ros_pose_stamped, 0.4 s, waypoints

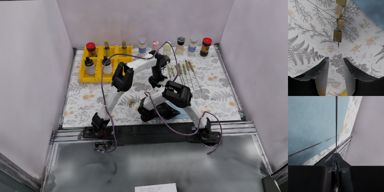R 139 -154 46, 53 -73 -43, 27 -34 90, 1. L 317 -18 71, -17 -17 -97, -69 73 -1, 25. Camera -593 17 1155, 61 3 -79, 4 -100 0
right_pose: {position: {x: 0.1385, y: -0.1543, z: 0.0462}, orientation: {x: 0.802, y: 0.268, z: 0.161, w: 0.509}}
right_gripper: {position: 0.0010}
left_pose: {position: {x: 0.3165, y: -0.0181, z: 0.0712}, orientation: {x: 0.366, y: -0.923, z: 0.048, w: 0.112}}
left_gripper: {position: 0.0254}

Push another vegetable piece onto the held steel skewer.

right_pose: {position: {x: 0.1417, y: -0.1661, z: 0.0464}, orientation: {x: 0.803, y: 0.266, z: 0.160, w: 0.508}}
right_gripper: {position: 0.0000}
left_pose: {position: {x: 0.2909, y: 0.0352, z: 0.0753}, orientation: {x: 0.686, y: -0.717, z: 0.067, w: 0.099}}
left_gripper: {position: 0.0262}
